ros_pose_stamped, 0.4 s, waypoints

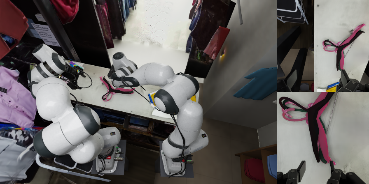R 488 148 157, 6 0 -100, 96 -27 6, 52. L 382 409 323, 5 -31 -95, 98 -15 10, 90. Camera -171 -3 1184, 50 3 -87, 3 -100 -1
right_pose: {position: {x: 0.4883, y: 0.1485, z: 0.1572}, orientation: {x: 0.797, y: 0.604, z: 0.026, w: 0.017}}
right_gripper: {position: 0.0518}
left_pose: {position: {x: 0.3824, y: 0.4086, z: 0.3232}, orientation: {x: 0.753, y: 0.639, z: -0.082, w: 0.135}}
left_gripper: {position: 0.0896}

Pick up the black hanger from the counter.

right_pose: {position: {x: 0.4956, y: 0.2244, z: 0.1169}, orientation: {x: 0.733, y: 0.680, z: -0.002, w: -0.001}}
right_gripper: {position: 0.0527}
left_pose: {position: {x: 0.3923, y: 0.4411, z: 0.3080}, orientation: {x: 0.605, y: 0.767, z: -0.192, w: 0.088}}
